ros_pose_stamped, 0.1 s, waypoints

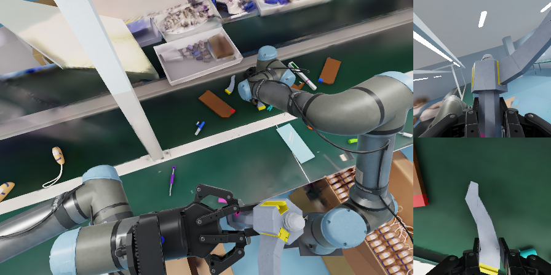R 630 -216 29, -7 -4 -100, 62 -78 -1, 31. L -27 -36 634, 14 -98 14, -94 -17 -29, 32. Camera -80 39 1008, 46 1 -89, -1 -100 -2
right_pose: {position: {x: 0.6297, y: -0.2161, z: 0.0290}, orientation: {x: 0.943, y: 0.330, z: -0.038, w: 0.010}}
right_gripper: {position: 0.0313}
left_pose: {position: {x: -0.0272, y: -0.0356, z: 0.6339}, orientation: {x: 0.427, y: -0.498, z: 0.636, w: 0.407}}
left_gripper: {position: 0.0316}

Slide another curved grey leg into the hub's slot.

right_pose: {position: {x: 0.5745, y: -0.2270, z: 0.0413}, orientation: {x: 0.942, y: 0.309, z: -0.124, w: 0.038}}
right_gripper: {position: 0.0000}
left_pose: {position: {x: -0.0278, y: -0.0352, z: 0.6342}, orientation: {x: 0.427, y: -0.498, z: 0.636, w: 0.407}}
left_gripper: {position: 0.0009}
